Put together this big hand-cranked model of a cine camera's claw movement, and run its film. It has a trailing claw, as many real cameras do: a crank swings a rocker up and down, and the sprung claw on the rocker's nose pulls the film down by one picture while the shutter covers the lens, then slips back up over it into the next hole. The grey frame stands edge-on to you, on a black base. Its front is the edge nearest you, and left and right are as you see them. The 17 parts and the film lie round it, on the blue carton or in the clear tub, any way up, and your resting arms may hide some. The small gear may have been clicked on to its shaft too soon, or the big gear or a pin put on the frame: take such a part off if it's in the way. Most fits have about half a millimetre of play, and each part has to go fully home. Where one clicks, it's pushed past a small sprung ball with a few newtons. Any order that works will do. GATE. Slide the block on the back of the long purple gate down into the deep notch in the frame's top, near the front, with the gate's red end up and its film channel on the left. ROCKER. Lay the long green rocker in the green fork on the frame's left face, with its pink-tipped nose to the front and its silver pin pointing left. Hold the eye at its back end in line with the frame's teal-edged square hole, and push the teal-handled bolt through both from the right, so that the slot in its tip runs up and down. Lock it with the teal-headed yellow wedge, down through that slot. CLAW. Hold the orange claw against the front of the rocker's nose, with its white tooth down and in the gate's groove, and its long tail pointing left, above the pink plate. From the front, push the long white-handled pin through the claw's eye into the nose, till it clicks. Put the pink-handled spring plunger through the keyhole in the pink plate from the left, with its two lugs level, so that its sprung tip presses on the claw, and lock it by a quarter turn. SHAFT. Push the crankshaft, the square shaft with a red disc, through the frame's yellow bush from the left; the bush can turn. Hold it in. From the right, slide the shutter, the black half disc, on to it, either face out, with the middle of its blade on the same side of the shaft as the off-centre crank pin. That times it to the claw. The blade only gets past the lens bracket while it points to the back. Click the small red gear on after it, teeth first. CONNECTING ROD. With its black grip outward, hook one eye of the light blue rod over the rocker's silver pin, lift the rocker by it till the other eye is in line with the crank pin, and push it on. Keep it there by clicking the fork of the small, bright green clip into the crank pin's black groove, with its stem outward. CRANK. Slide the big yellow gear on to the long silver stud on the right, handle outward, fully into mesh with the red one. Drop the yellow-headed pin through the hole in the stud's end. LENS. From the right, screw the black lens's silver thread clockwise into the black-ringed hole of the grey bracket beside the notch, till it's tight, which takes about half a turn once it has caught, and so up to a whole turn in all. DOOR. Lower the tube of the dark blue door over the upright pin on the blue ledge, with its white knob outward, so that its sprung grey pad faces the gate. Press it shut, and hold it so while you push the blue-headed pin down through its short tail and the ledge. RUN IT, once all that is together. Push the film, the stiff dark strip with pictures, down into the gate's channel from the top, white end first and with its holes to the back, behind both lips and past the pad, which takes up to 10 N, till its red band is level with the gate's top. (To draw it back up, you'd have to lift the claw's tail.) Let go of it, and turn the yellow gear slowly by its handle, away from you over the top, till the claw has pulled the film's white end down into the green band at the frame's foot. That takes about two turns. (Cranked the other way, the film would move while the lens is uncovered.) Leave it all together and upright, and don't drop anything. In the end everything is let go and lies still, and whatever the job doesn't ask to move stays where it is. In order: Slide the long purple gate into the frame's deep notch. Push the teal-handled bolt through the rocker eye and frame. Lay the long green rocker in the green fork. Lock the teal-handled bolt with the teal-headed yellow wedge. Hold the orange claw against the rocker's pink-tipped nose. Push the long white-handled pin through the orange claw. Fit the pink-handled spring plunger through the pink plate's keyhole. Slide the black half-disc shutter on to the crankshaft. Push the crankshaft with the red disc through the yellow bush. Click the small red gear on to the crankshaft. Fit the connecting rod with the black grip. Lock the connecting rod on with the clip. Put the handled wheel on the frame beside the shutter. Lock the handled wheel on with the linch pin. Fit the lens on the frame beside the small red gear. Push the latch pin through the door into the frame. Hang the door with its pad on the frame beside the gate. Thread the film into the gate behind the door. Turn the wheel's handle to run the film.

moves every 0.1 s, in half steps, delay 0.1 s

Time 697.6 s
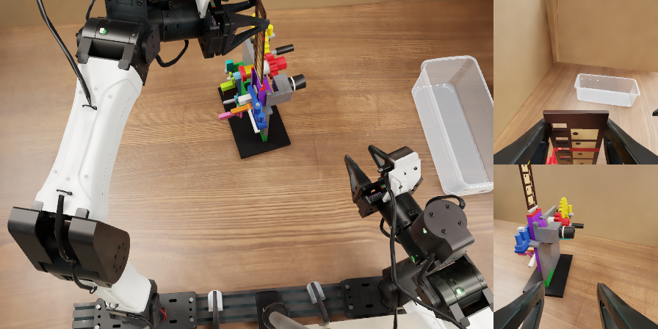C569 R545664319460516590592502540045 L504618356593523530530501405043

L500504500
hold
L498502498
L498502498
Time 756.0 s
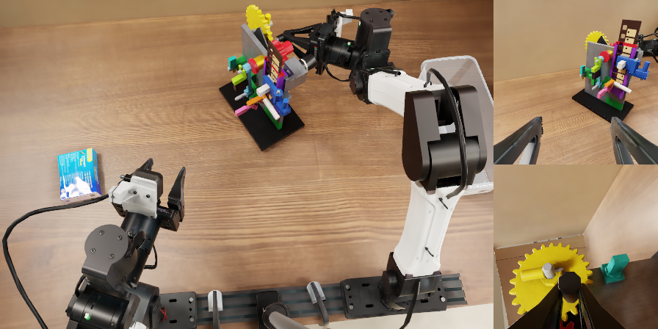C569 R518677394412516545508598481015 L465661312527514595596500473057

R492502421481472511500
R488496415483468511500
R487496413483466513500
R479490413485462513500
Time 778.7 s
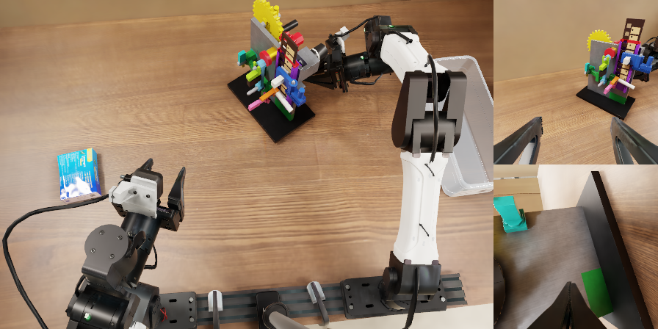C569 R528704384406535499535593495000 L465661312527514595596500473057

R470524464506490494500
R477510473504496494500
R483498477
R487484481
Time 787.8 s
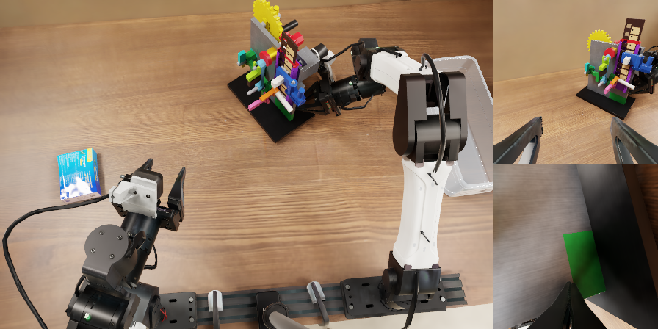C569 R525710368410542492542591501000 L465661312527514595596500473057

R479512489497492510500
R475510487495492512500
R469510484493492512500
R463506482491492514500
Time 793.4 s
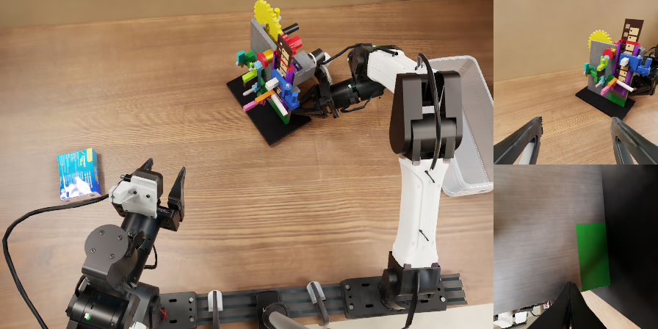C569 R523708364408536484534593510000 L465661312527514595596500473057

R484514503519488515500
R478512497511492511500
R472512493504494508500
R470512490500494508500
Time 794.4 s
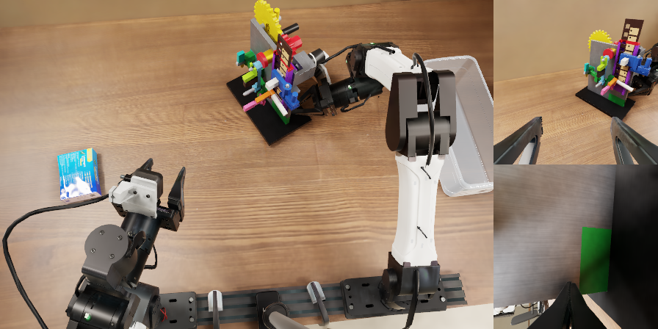C569 R523709365408534483531593521000 L465661312527514595596500473057

R440512453486488507500
R439510449488486507500
R437510445486486505500
R433510442486486505500
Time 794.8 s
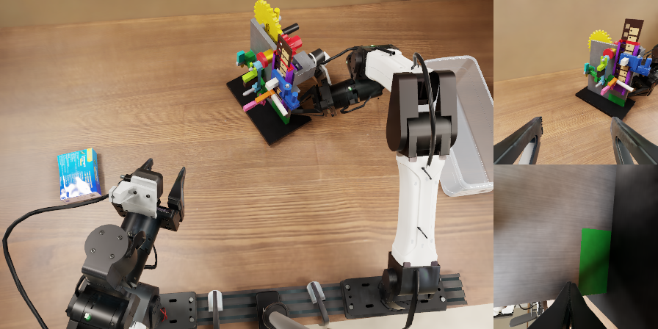C569 R523709365407533485530593523000 L465661312527514595596500473057

R431510438484484505500
R427510436480484505500
R423508432480482507500
R422508430480482507500
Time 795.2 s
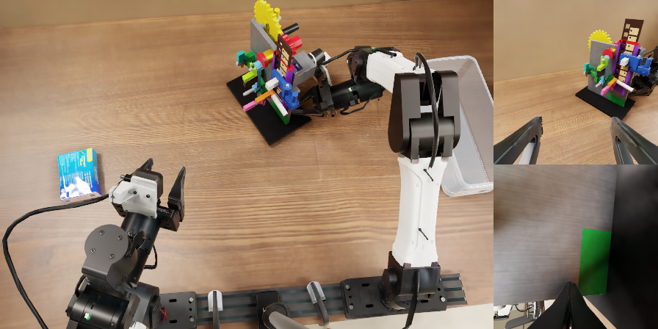C569 R523709365407534487530592524000 L465661312527514595596500473057

R418508426480482507500
R416506424480482509500
R412506419476480509500
R408504417476478509500
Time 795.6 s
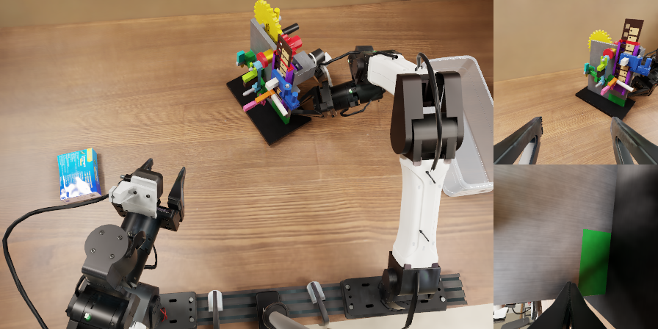C569 R523709365407534489531592526000 L465661312527514595596500473057

R404502415475478511500
R402500413475478511500
R399498411475476513500
R397498408473476513500
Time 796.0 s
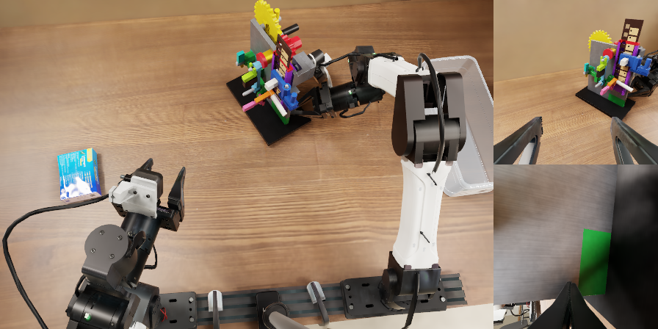C569 R522709364407535490531591526000 L465661312527514595596500473057

R500500500500500500505
R500500500500500500505
R494500498498498502505
R492500496498496502505
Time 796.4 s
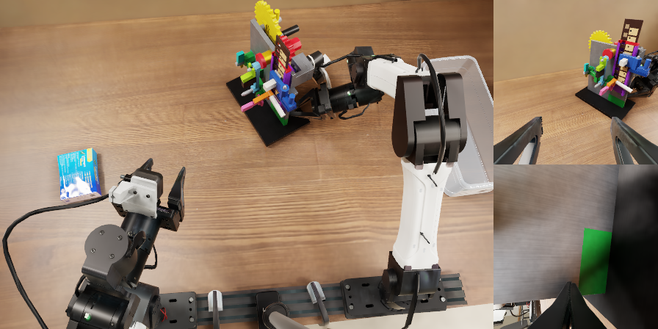C569 R522709364407535490532591526000 L465661312527514595596500473057

R484498491
R479496489498494504500
R473494485496492506500
R465494480496490508500
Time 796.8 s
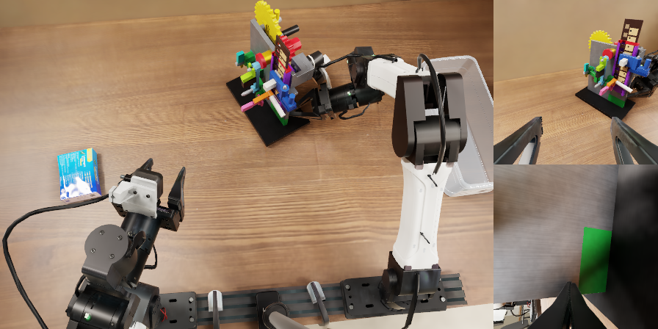C569 R522709363407536490532591526000 L465661312527514595596500473057

R459492476495490510500
R457492476495490510500
R454488470493488512500
R450482465489488515500
R450482465491488516500
R444478461489486517500
R438474457487486521500
R438474457487486521500
R436472455487486521500
R434472451487486523500
R431472446487486523500
R429470442487486523500
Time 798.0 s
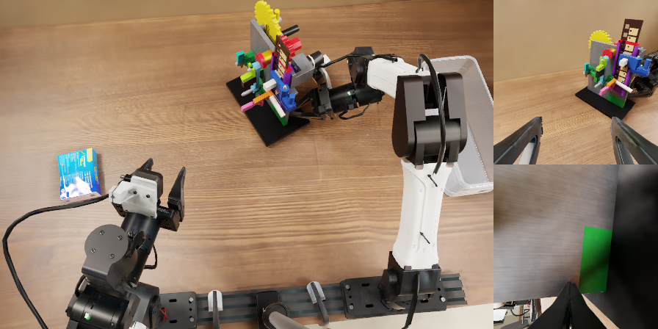C569 R522709363407535490532591526000 L465661312527514595596500473057

R427470440483484523500
R423468436481484525500
R421468434483484525500
R419466432481482525500
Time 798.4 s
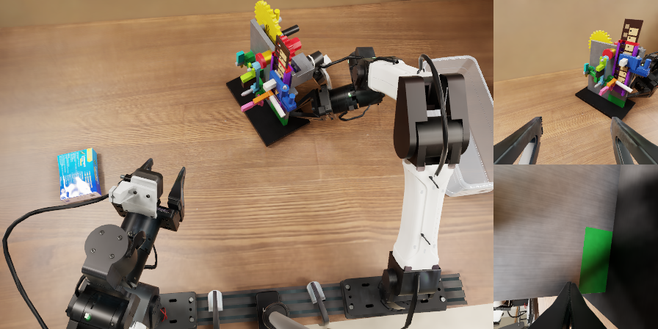C569 R522709363407536493532590529000 L465661312527514595596500473057

R416466428479480527500
R414466427479480527500
R412464423479480527500
R410464421479478527500
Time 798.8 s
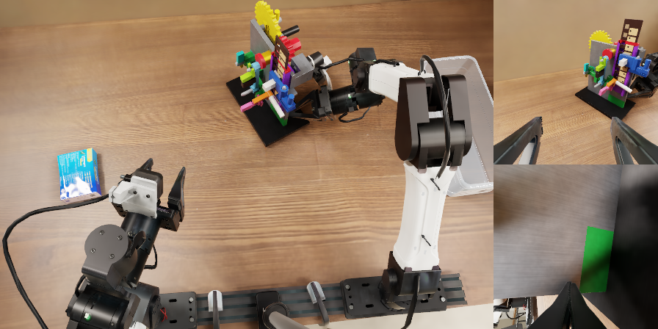C569 R521708362407535493532590529000 L465661312527514595596500473057

R410464421479478527500
R410464423478478529500
R410464423478478529500
R500500500500500500505
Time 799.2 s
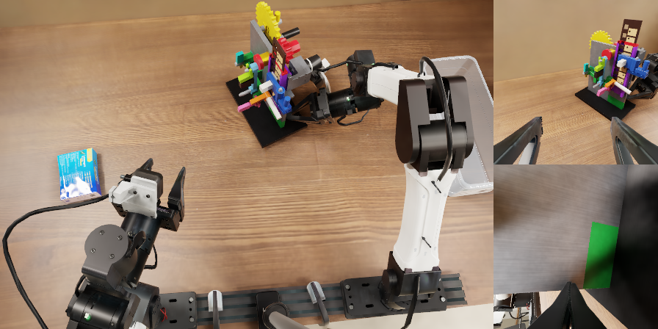C569 R521708360407535493532591527000 L465661312527514595596500473057

R500500500500500500505
R492498498500498502505
R492498498500498502505
R494502502
R498506508494498504500
R499508516492498504500
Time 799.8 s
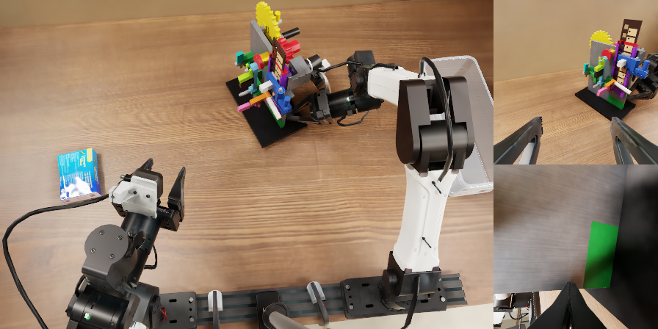C569 R521707360407535493532591526000 L465661312527514595596500473057

R499510520
R493520518494496506500
R487524515487494509500
R483524517487494511500
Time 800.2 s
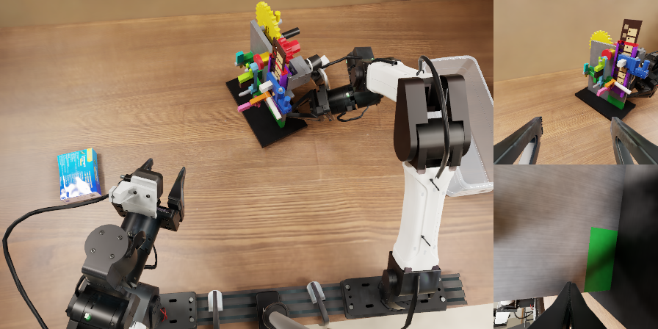C569 R520708362407534490532592521000 L465661312527514595596500473057

R479520511493494512500
R478512503497496510500
R474508497498496508500
R470506490496494508500
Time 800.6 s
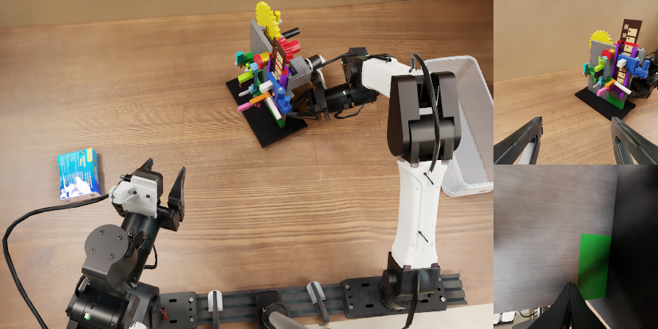C569 R519709364406533488530593521000 L465661312527514595596500473057

R469506486494494508500
R465506482492492508500
R461506478491490510500
R457506476491490510500
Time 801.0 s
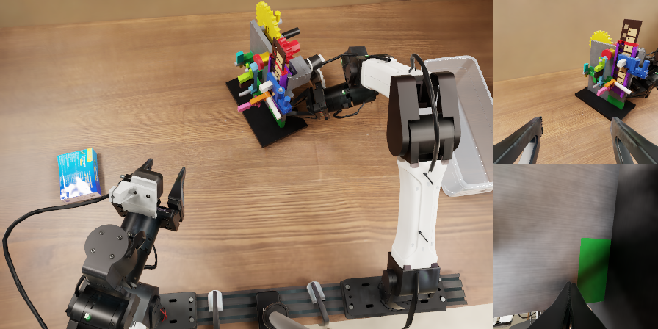C569 R519709364406533488530593521000 L465661312527514595596500473057

R457506478493490510500
R459506476491490510500
R459506476491490510500
R459506476491490510500
R459506478491490510500
R459506478491490510500
R459506478493490510500
R459506478493490510500
R455500472493488510500
R450494465494488508500
R442492461493486512500
R436488455489486513500
R430484450487486515500
R425482444483484517500
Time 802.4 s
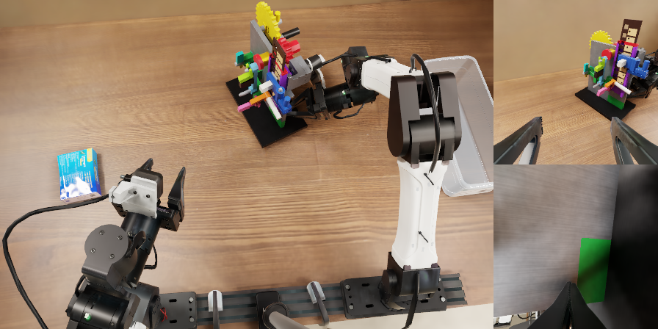C569 R519709364406533490530593522000 L465661312527514595596500473057

R423480442483484517500
R421478440485482519500
R419478436485480519500
R417476434485480519500
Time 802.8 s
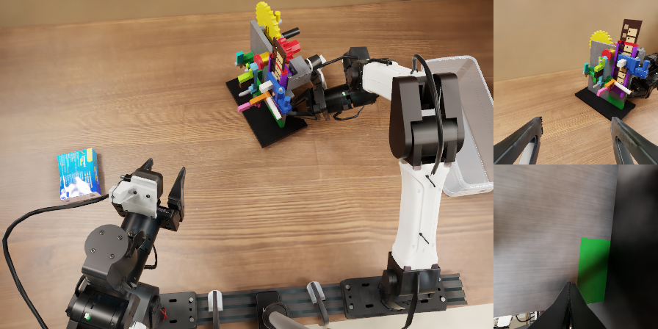C569 R519709364406533491531593521000 L465661312527514595596500473057

R413474431485480519500
R412474427483478519500
R410472425483476521500
R408472421483476523500
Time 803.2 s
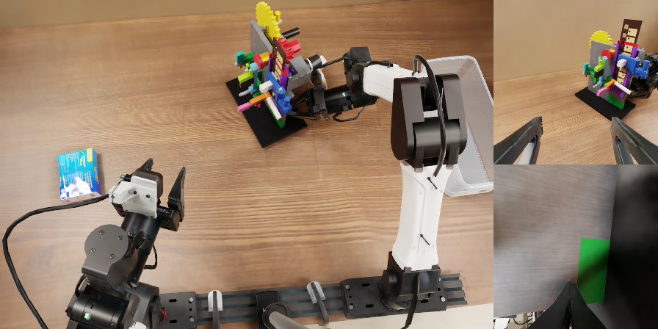C569 R519709364406534493532592522000 L465661312527514595596500473057

R404470419483476523500
R402468415481474525500
R400468413479472525500
R399468411479472527500
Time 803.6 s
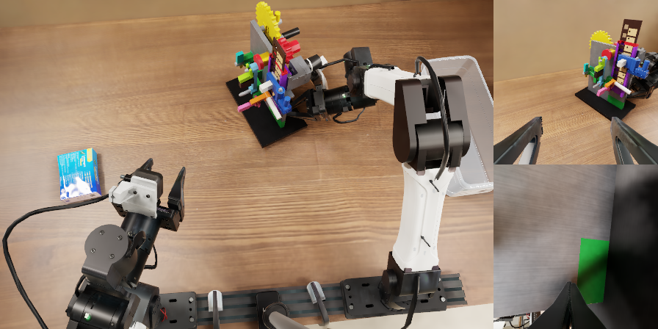C569 R519709364407536496534591523000 L465661312527514595596500473057

R397466408478470529500
R395466406476468529500
R395466408478468529500
R393466408478468529500
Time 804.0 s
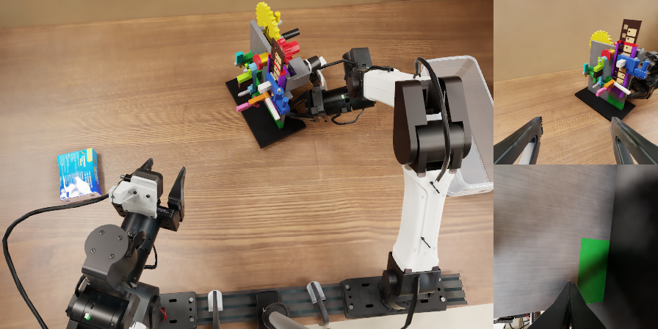C569 R518709363407536496534591523000 L465661312527514595596500473057

R395468406478468529500
R397466406478468529500
R399464407480468531500
R399466407480468531500
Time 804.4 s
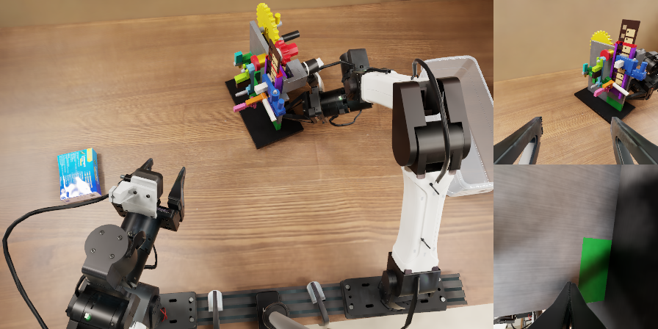C569 R517709362407536496534592522000 L465661312527514595596500473057

R393466402480468531500
R395466406478466529500
R397466404476464529500
R385462398478460531500
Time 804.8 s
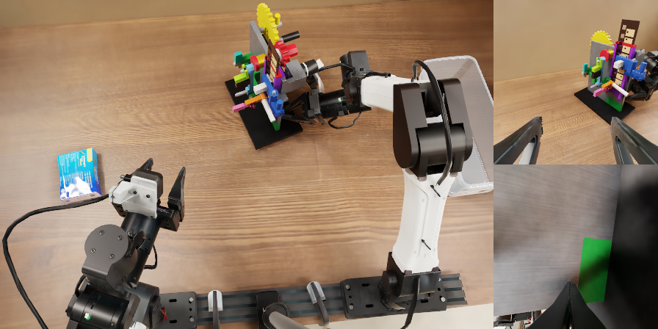C569 R516709362406535497534591522000 L465661312527514595596500473057

R393466406480464529500
R395466408480464529500
R401466409480466529500
R391464404482462531500
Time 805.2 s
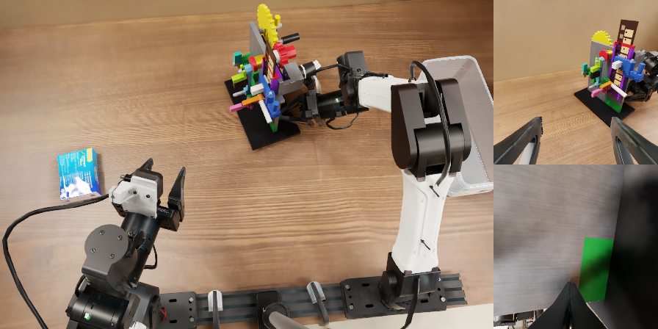C569 R515709361406535496533592521000 L465661312527514595596500473057

R397466406480464529500
R397466406482464529500
R395466404482464529500
R397466404482464529500
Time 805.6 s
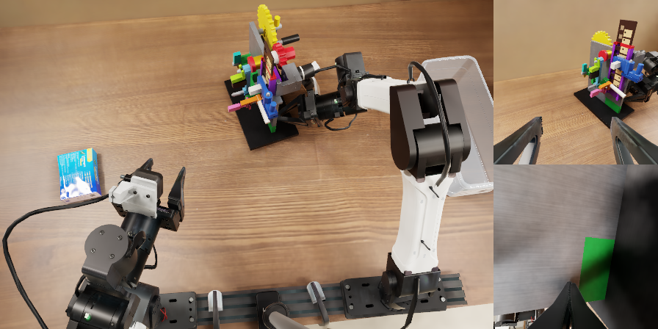C569 R513709360406534496532592521000 L465661312527514595596500473057

R397466404482464529500
R401466407483464527500
R405466409483464525500
R411466411485464525500
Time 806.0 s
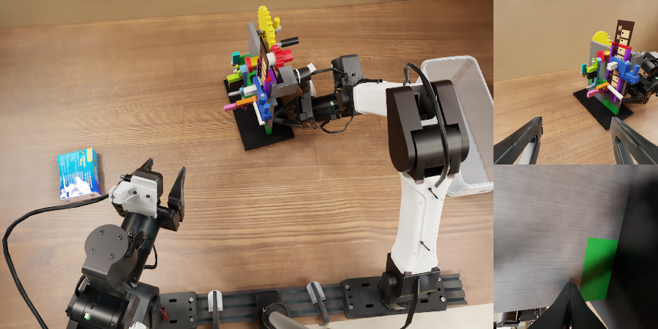C569 R511708359406533495531593520000 L465661312527514595596500473057

R414466413485466525500
R500500500500500500500
hold
R494498494
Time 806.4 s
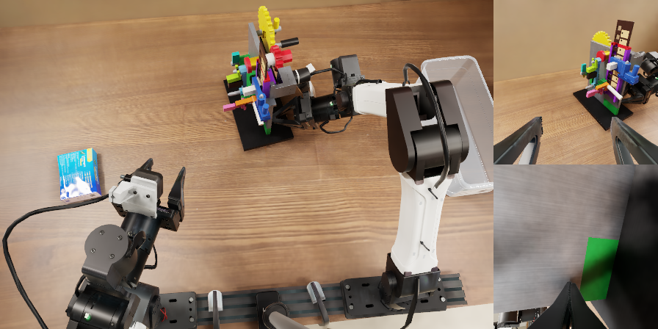C569 R511708359406532495531593520000 L465661312527514595596500473057

R492498494
R492498494
R492498494
R492498494
R492498496
R492498496
R492496496
R494496498
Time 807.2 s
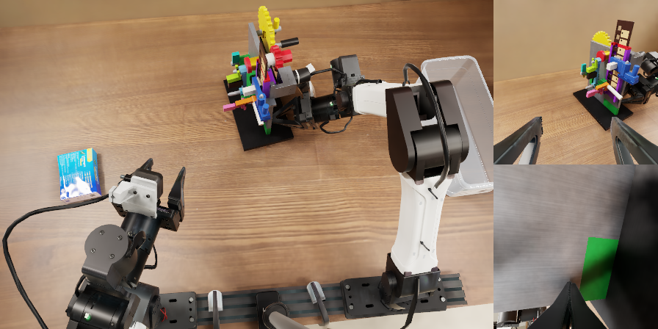C569 R511708359406533495531593520000 L465661312527514595596500473057

R494496498
R494496498
R494496500
R494496500
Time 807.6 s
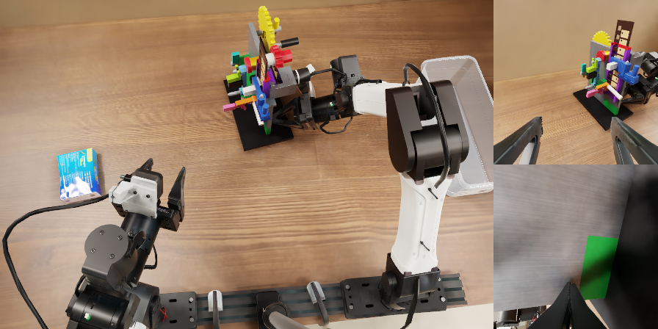C569 R511709359406533495531593520000 L465661312527514595596500473057

R483490489500494506500
R467486476500490508500
R456482468497486512500
R448476459495484516500
R443470449491480520500
R439464439489476523500
R434458430487474525500
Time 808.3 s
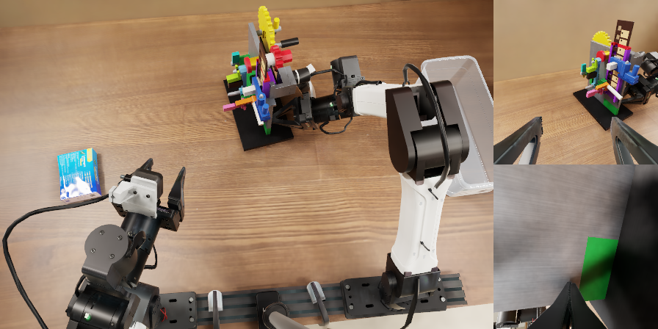C569 R511709359405532496531593520000 L465661312527514595596500473057

R430452420486470529500
R430450418486470529500
R428450416486468529500
R430450416487468527500
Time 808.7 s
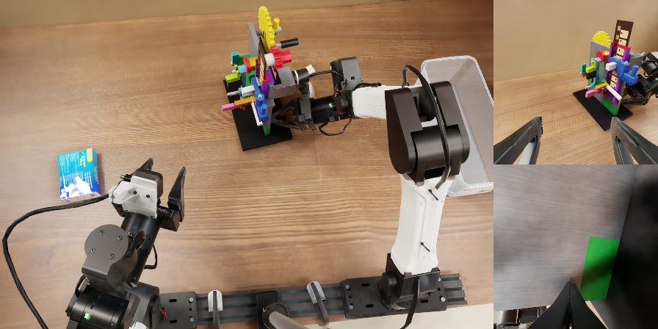C569 R510708358405531496530593520000 L465661312527514595596500473057

R424446412488466529500
R428450412487468527500
R428450412487468527500
R432452414487468527500
